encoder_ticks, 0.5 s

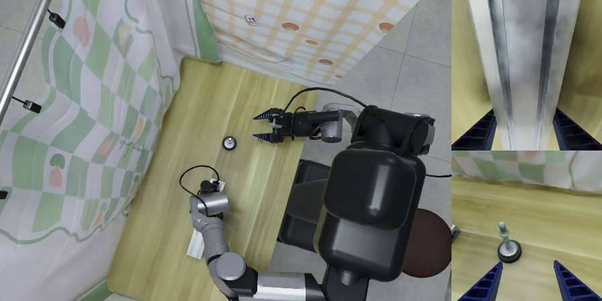R joints 33 -19 9 -140 -20 35 -98, 319 -201 145, 86 22 -47, 25 -97 0, 60. L joints -84 36 -104 -73 84 62 117, 396 176 20, 0 17 -99, -100 1 0, 60. Camera 346 81 1423, 4 -13 -99, -95 -30 0
2426,1827,2151,458,1819,2446,932,60,1090,2456,867,1214,3000,2752,3377,60

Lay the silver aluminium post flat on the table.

2426,1825,2152,458,1822,2445,936,60,1090,2455,869,1217,3002,2752,3378,90
